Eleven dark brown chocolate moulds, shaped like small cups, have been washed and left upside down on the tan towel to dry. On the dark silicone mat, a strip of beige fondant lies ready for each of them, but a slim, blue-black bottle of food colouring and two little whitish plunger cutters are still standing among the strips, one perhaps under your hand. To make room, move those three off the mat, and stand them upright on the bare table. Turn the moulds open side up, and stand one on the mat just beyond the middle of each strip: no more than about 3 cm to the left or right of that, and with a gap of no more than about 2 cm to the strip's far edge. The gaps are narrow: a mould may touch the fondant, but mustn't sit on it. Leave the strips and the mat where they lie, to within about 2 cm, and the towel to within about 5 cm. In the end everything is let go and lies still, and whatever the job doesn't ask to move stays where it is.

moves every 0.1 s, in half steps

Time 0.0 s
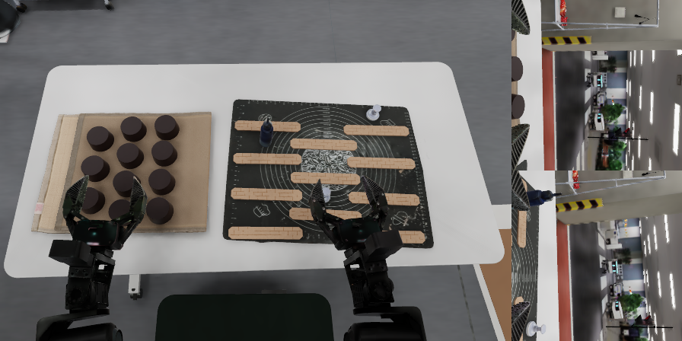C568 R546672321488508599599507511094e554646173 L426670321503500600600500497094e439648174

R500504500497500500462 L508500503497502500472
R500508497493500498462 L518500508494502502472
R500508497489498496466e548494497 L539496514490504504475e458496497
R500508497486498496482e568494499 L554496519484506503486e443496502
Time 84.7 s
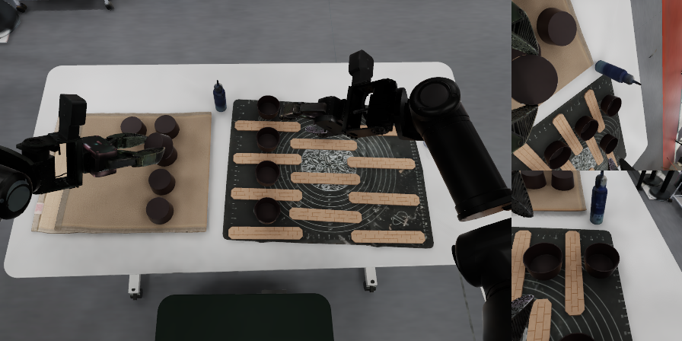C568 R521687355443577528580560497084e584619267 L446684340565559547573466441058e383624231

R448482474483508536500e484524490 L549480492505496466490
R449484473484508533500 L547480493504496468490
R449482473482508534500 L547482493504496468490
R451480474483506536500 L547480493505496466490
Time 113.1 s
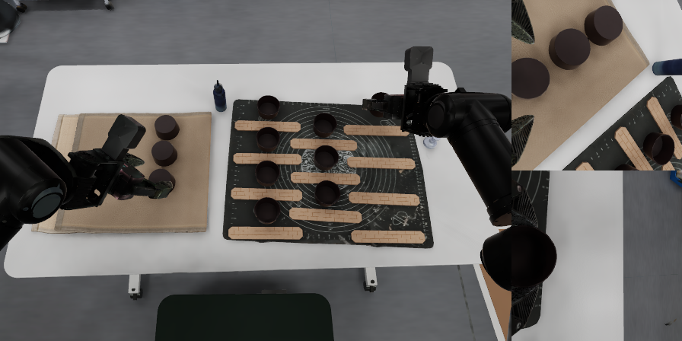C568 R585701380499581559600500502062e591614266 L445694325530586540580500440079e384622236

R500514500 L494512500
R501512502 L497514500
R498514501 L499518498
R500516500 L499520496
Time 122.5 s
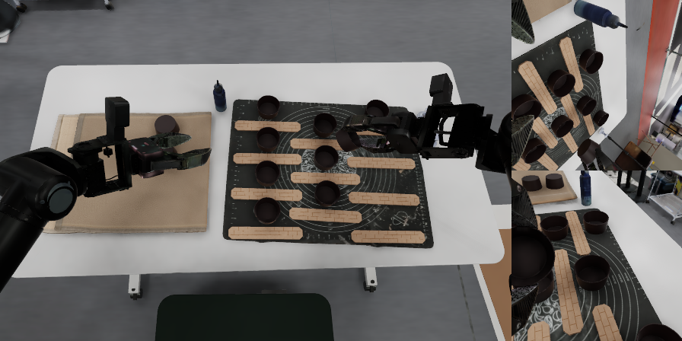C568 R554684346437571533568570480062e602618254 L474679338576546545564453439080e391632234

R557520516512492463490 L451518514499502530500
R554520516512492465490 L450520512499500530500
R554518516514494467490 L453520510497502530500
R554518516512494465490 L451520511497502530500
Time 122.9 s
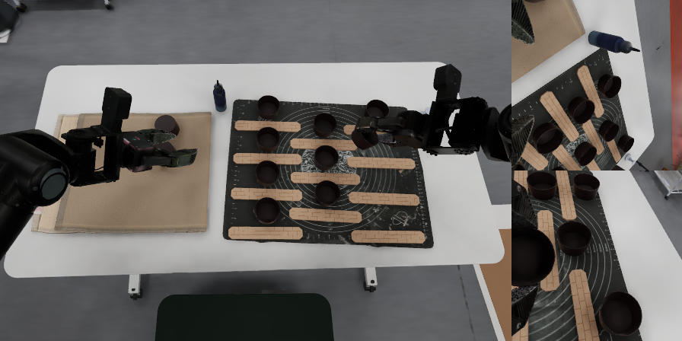C568 R566688350455582537585552489062e604615253 L464683340566562543572466439080e389628239

R554520513511492464490 L449520515499500530500
R554518516512492465490 L447522512498500531500
R554518516512494465490 L448522511497500530500
R546524513511494467490 L450520512497500530500
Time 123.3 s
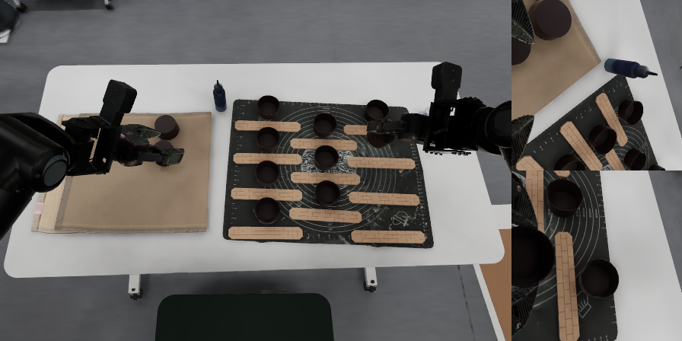C568 R580693354478588543597526497062e606614252 L453688343549577542578484440080e389624244

R539528511511494467490 L453522510497500530500
R522518504507496481490 L474512507499502517500
R513520499505496482490 L478514506499502517500
R518524503509494474490 L474520504497500521500
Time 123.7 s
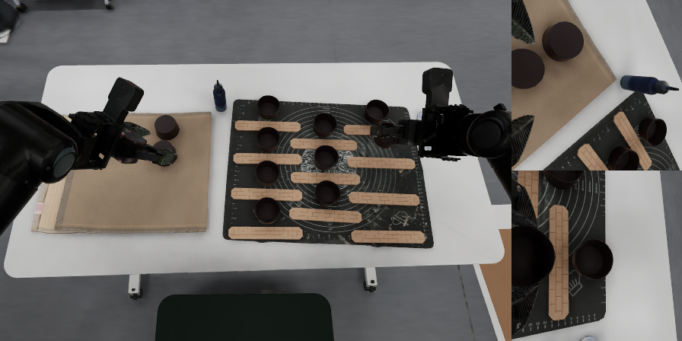C568 R585697355491588547599511500062e606615251 L447691344538583541579494439080e390622248

R504518499505494482490 L486512505499500514500
R497516497502498493490 L490512504499500508500
R501516502502500493490 L483518502498500507500
R497516497 L489512499
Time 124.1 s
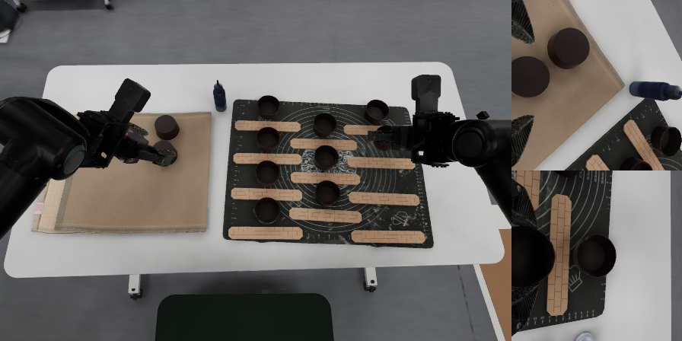C568 R586701355498587550600501502062e605617250 L445694345531586540579500439080e392622250

R497514497 L493512501
R503512500 L496514501
R499516498 L496518498
R499516498 L496518498
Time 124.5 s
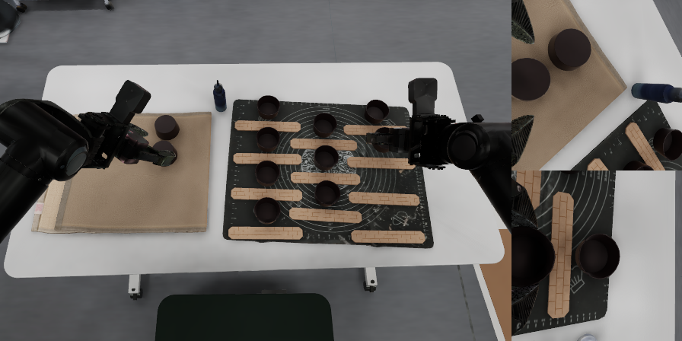C568 R586703355499587550600500503062e605618250 L444696345531586540579500439080e392622250

R499518498 L495520497
R502514499 L496516498
R499508498 L496510495
L497504497
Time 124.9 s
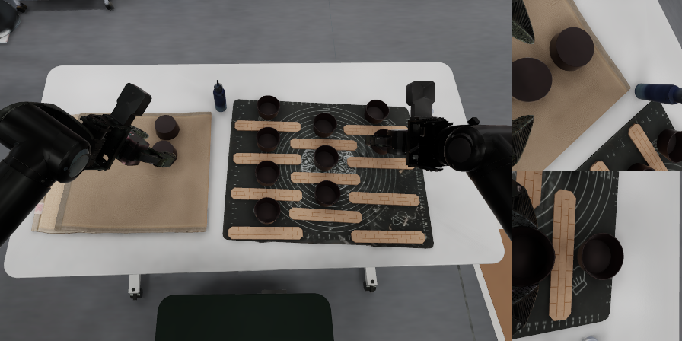C568 R586705355499587549600500503062e604618250 L444698345531586540579500439080e393622250

L497504497
L497504497
L497502497
L496502498
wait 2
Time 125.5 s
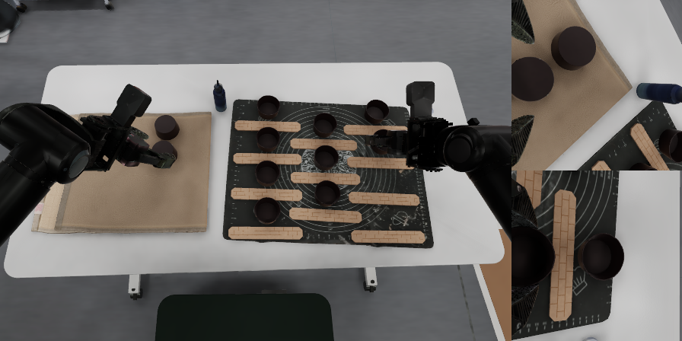C568 R586706355499587549600500503062e604618250 L444699345531587540579500439080e393622250

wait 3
R497502500 L501510502
R497506500 L501518502
R497508500 L502530499
R499508498 L502536499
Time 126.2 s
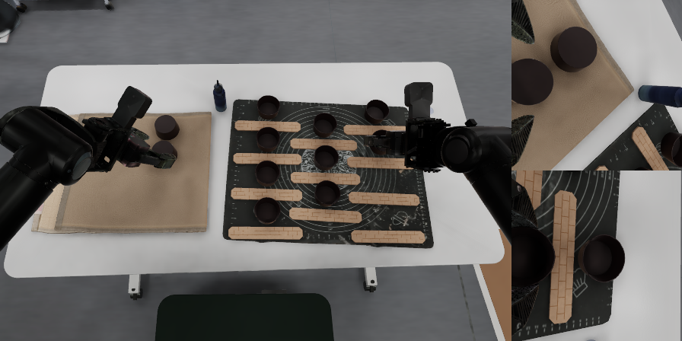C568 R585706355499587550600500503062e604619250 L444702346531586540579500439080e393623250

R500506500500500500523 L502532496498500501468
R500504500500500500523 L502520496500500500468
R502498499500500500520 L502510499500500500473
R502496499500500500509 L499506498498500501487
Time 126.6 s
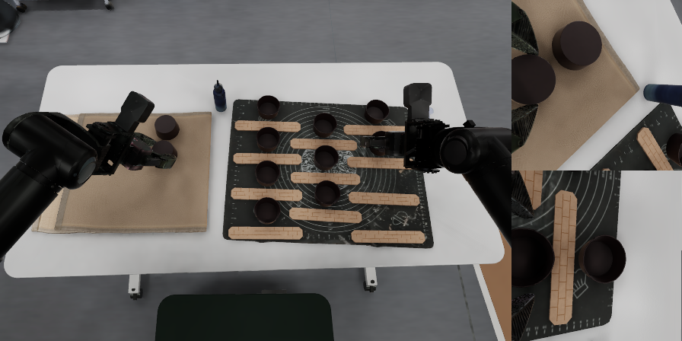C568 R585707355499587550600500503082e604619250 L444705346531586540579500439058e394624250

R502480499 L497500497498500501491
R502468499 L497494497501500502491
R492456499500500506500 L500470497501500502491
R479452497498502510500 L504448499
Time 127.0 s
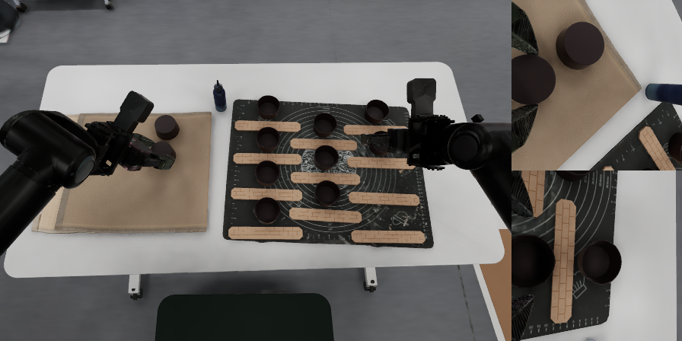C568 R583701354497587549600502503084e605617250 L444702344530587539579500439058e393624249

R467458492494504521500 L517434504502500493490
R453464488491506532500 L525432502504500489490
R453472486489508533500 L537448497504500480490
R450474485489508533500 L549462492505500472490
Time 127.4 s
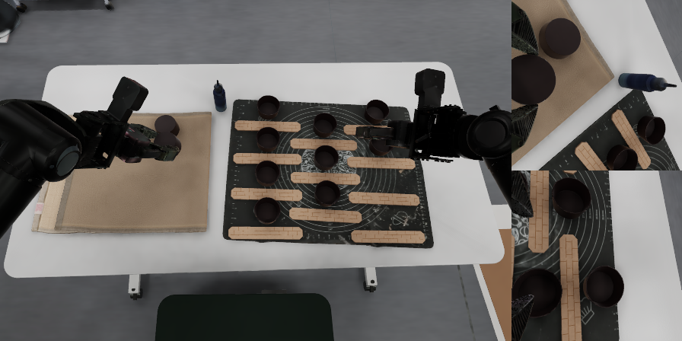C568 R573695351480588543597523498084e606616250 L450691344540582541579492439058e391622248

R446480484489506536500 L553478485504498468490
R447482482489506536500 L556480485502498466490
R449480481488508535500 L555482484502500466490
R444480482486508536500 L555482487504500468490
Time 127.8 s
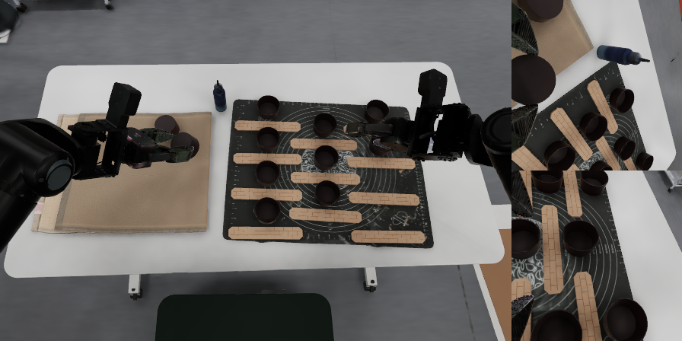C568 R563691348462584538589544492084e605617250 L460687342556571543576477439058e390626243

R446480481488508537500 L555484484504500468490e511534467
R446480481489506536500 L559482483504500468490e516536467
R446482481488506535500e485522498 L558482484504498468490
R444480482488506535500e482526497 L558480484502498466490
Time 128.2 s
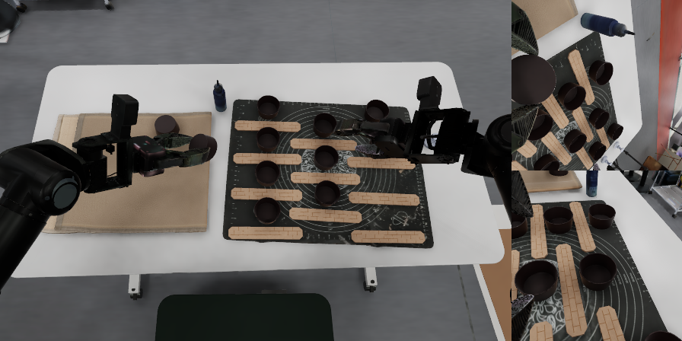C568 R551687344443575533575564484084e603620250 L472683339570555545569462439058e392632236

R444480482488508537500 L558482484502500466490
R447480482488508537500 L556484485502500466490
R446482481486506536500 L555486487501498467490
R446480481488506535500 L556486485501498467490
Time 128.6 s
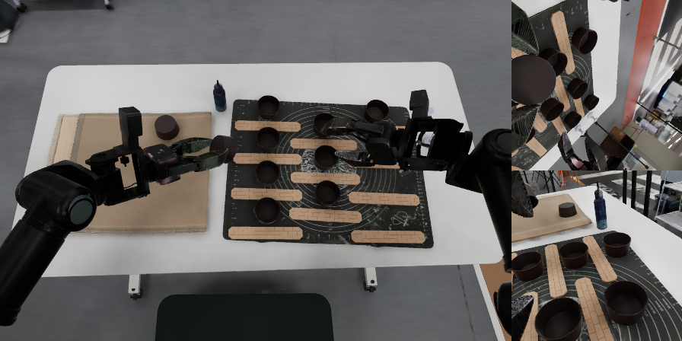C568 R538682340424558530552581473084e599625249 L485678336582533546556446438058e398639231

R447478482489508536500 L555482484504498468490
R446478481488508537500 L553480485504498468490
R446474481486508536500 L553476485502500466490
R444468482488506535500 L555470487501500467490
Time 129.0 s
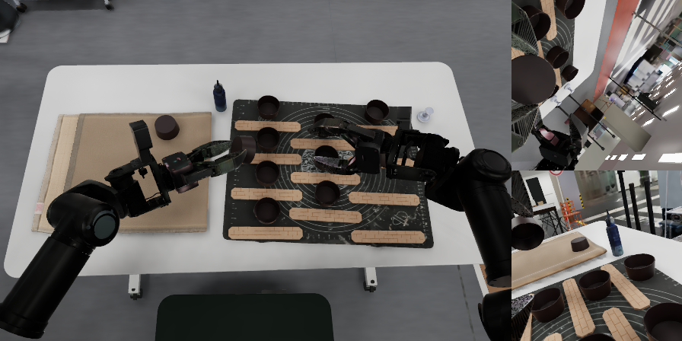C568 R526676336413539530528589463084e596631246 L496672333588511547542436436058e405645227

R468480488493502519500 L533484492500498482490
R470476490494504521500 L533480489501498480490
R457462487491506532500 L543466489502500472490
R452464481488506537500 L546466486502500466490
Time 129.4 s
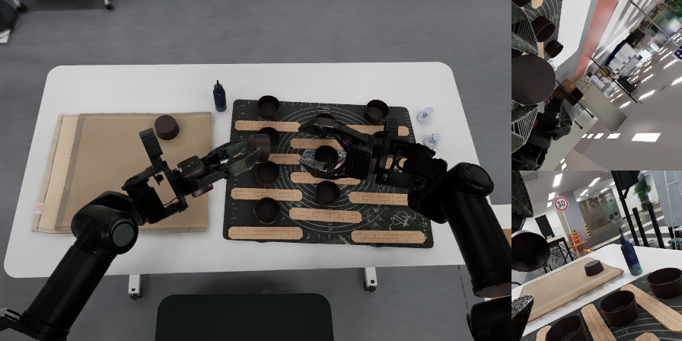C568 R519671334409526531512590458084e594634243 L503667332588498547533431436058e410648225

R461468486488506535500 L537470491504498468490
R476478491491504526500 L525484492500500476490
R486488496495504518500 L516490494500500484490
R497494500497502508500 L506496500499498493490
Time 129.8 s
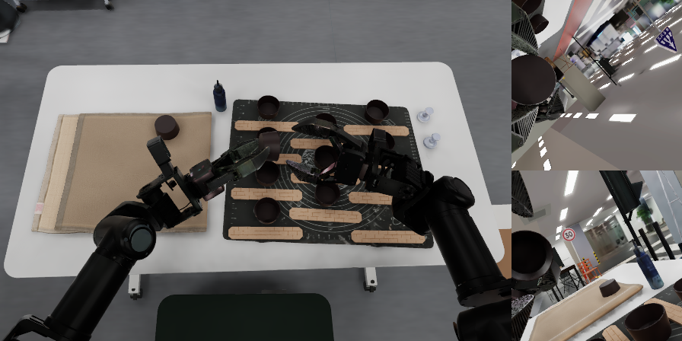C568 R513666332406510533493588452084e590638241 L509662330586481547520427434058e418651224

L504500499
hold
hold
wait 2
R494500500 L506500500
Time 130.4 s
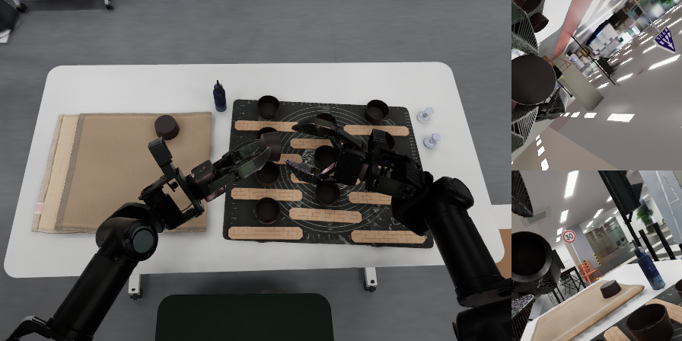C568 R513665332406510533492587452084e590638241 L509662330586481548520427435058e418652224

R487500501 L513502502
R479500497 L520504501
R475498496 L523504501
R482500497500500500468 L517500501
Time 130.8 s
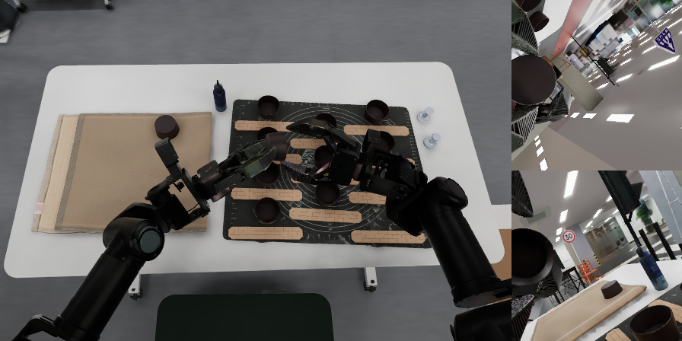C568 R510665332406510533492587452084e589639240 L512663330585480548520426435058e420652224

R490498498500500500468 L510500502
R496500498500500500473 L504500502
R497498500500500500488 Le494496508
R497498500500500500492 L502500499501502502523e491496508
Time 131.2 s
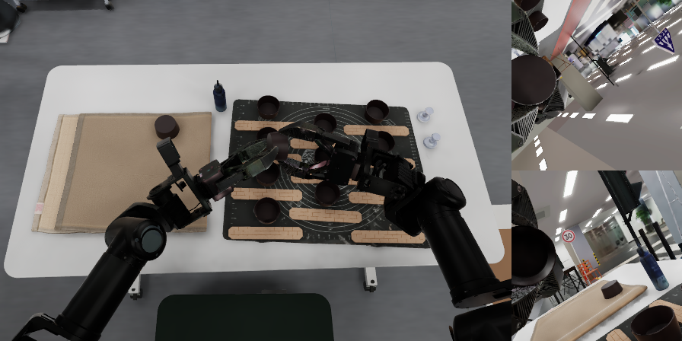C568 R509665332406510533492587452061e589639240 L513663331585480548520426435058e421652225

R499498498500500500492 L502500499501502502523
R504500499501500502492 L496500498500502500519
R510502502 L489498499500500500509
R531508505500500497490 L466498501
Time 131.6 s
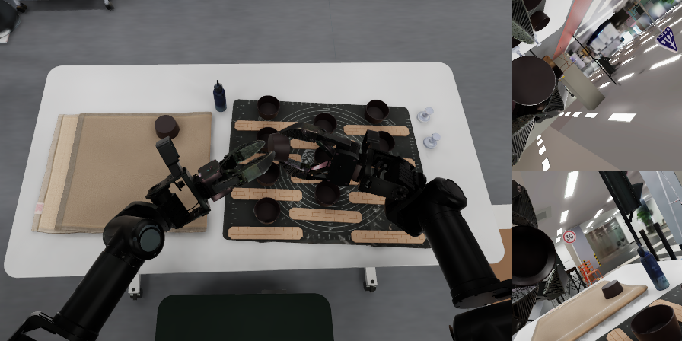C568 R511666331406509533492587452061e589639241 L512663330586481547519427435079e419651225

R546508507 L449496500
R560516508505498485490 L440504510499500511500
R562520507509496474490 L441512517499500523500
R563520506511496467490 L440512529499500530500
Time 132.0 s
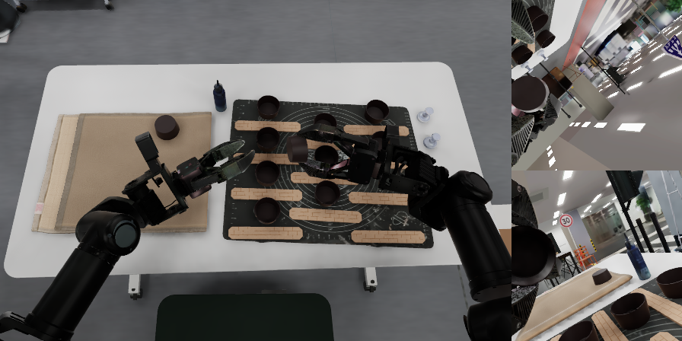C568 R520669332407518531502589455061e593635243 L502665332587489547525428436079e412649225

R562522501512496463490 L444514530498500531500
R558522500515494463490 L445514532499500533500
R558522500514492464490 L445516532501502531500
R559520501514492464490 L447516533499502530500
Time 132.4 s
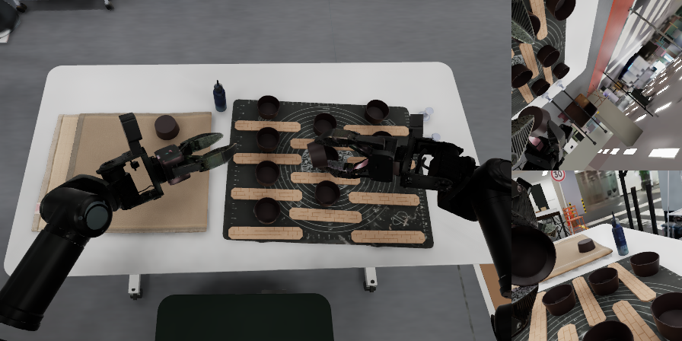C568 R534675331414542529531588464061e601629242 L490670338588512547542435437079e402642231

R561518503514494461490 L447522533496500532500
R559520501514494461490 L447524531498500534500
R557522498514494464490 L447520531499500533500
R560522498512494463490 L448520532499500533500
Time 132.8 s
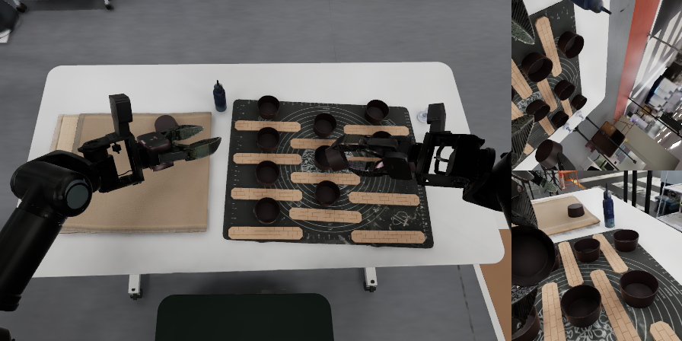C568 R545680331425559530553581473061e606625240 L481675343583531546555444438079e398637236

R560522498512492463490 L445522532498502534500
R558522500515492463490 L445520532496502532500
R558520500515494463490 L444520533498500531500
R558520500512494463490 L444522533498500531500
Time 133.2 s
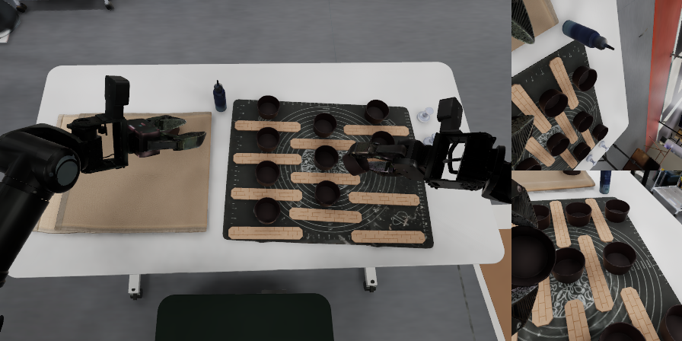C568 R559686331445576534576563484061e611621236 L469681350573552544567458439079e396630245

R558522500512492463490 L445524532498500534500
R558522500512492463490 L444520533498500534500
R557522498514492464490 L445520532498502531500
R557522498514494464490 L447522533498502531500
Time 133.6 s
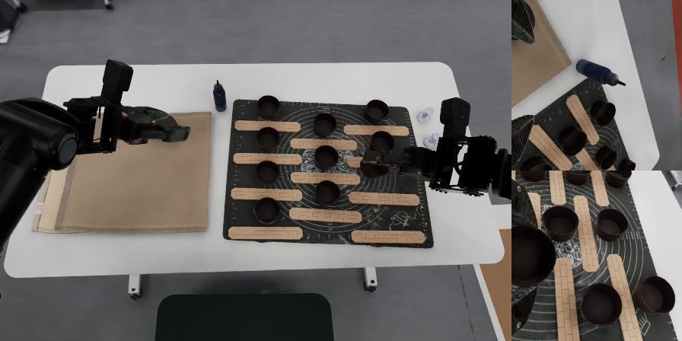C568 R572691331465585539591541493061e614618233 L457687356558569543575474439079e396624252

R557524495512494463490 L450522531496500532500
R550526496512492463490 L454520527496500532500
R541528496512492463490 L459518526498502531500
R520520496507494478490 L475510517500502518500
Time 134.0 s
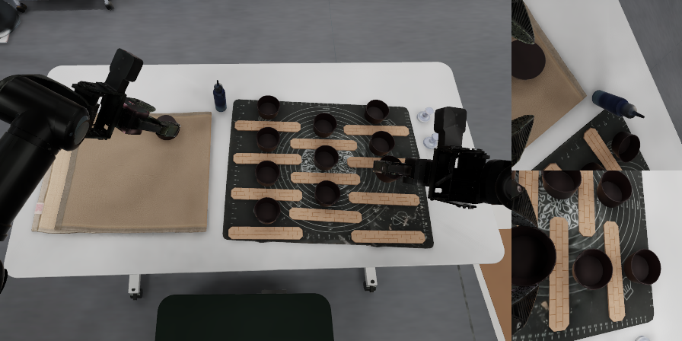C568 R582696331485588545599517500061e616617229 L448691361542581541579489439079e400620259

R509520495507494481490 L481510512499500517500
R517522501510496472490 L474518510497500524500
R505518496505496482490e492516494 L487510509499502517500
R495516497502496493490 L491508508499500508500
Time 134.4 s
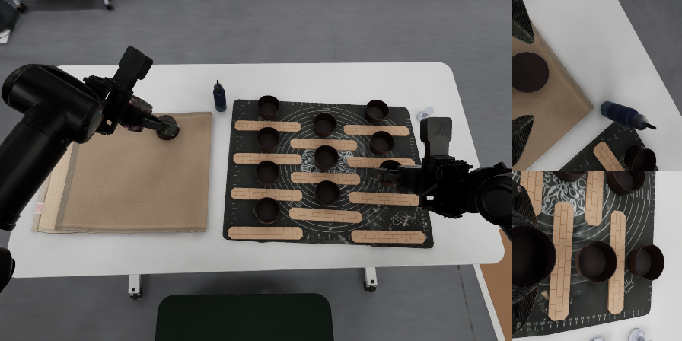C568 R584700330496587549600503503061e615619228 L445693363533586540579498439079e403618263

R501514502503498492490 L484514506498500507500
R498512501 L490510504
R494512500 L494508502
R498512501 L497512503
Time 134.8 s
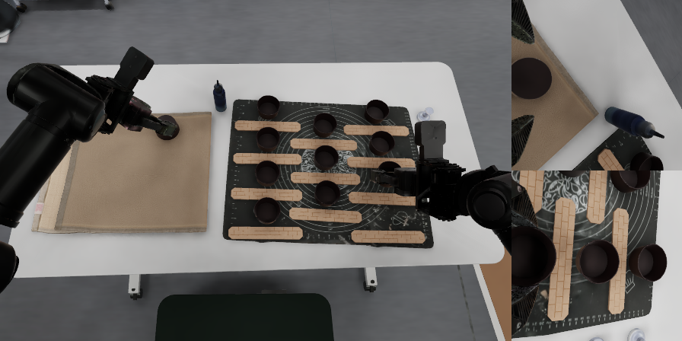C568 R584702330498587550600500504061e614621227 L444695364531587540579500439079e404618264

R498514501 L497516500
R499516498 L497518497
R498516501 L496518498
R500514500 L496514498
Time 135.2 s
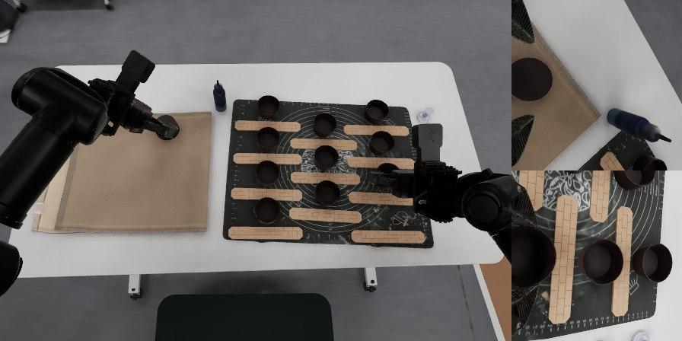C568 R584705330498587550600500504061e614622227 L444698364531587540579500439079e405618264

R498506501 L497508497
L499504498
hold
hold
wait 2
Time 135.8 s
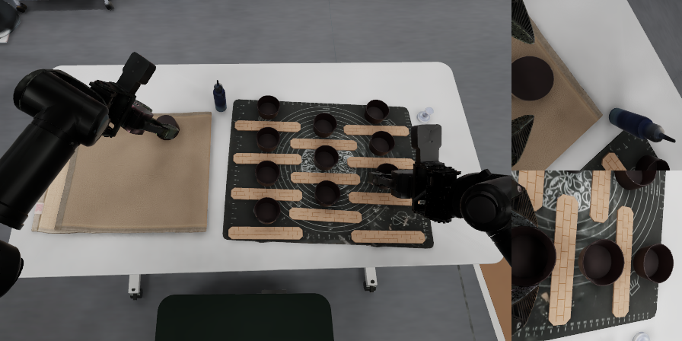C568 R584705330498587550600500504061e613622227 L444699364531587539579500439079e405619264

hold
hold
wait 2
R497504500 L500508503
R496508498 L500518503
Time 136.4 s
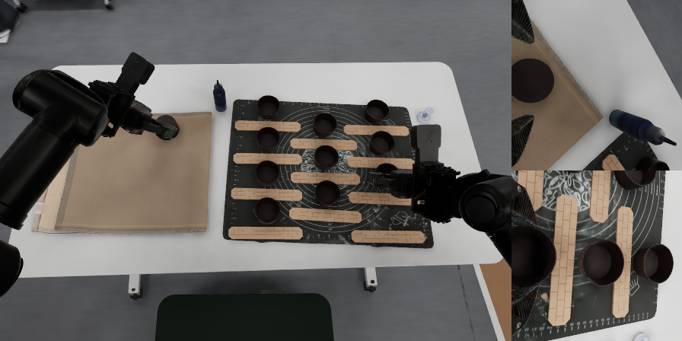C568 R584706331498587550600500504061e613622227 L443700364531586540579500439079e405619264

R497508497 L503530500
R499506498 L503536497
R500504500500500500524 L502530496498500501468
R500502500500500500524 L500520497500500500468
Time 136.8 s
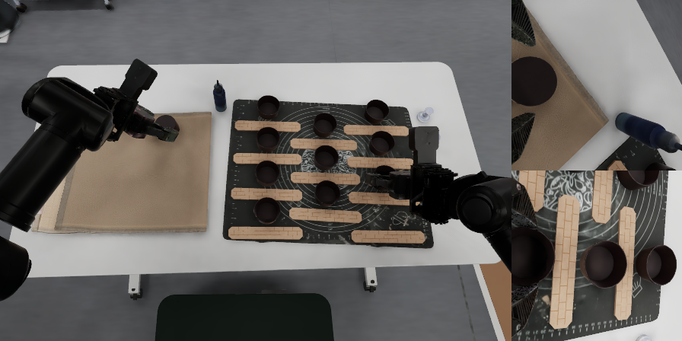C568 R584707330498587550600500504070e613623227 L443705365531586540579500439068e407620264

R500498500500500500520 L503510500500500500473
R500496500500500500509 L500508497498500501488
R500480500 L499500496498500501491
R497466500 L500494494498500501491
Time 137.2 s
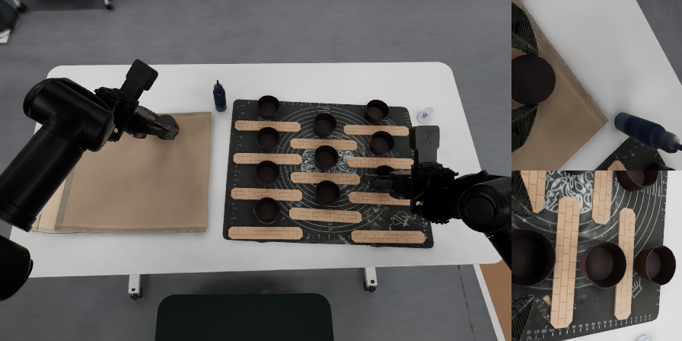C568 R584705330498587550600500504084e613622227 L444705364531587540579500439057e407620264

R491456502498500504500 L502470496500500500491
R480454502498500510500 L504448499
R468458506495502518500 L514434501503500495490
R457466503491504526500 L526434493505500490490
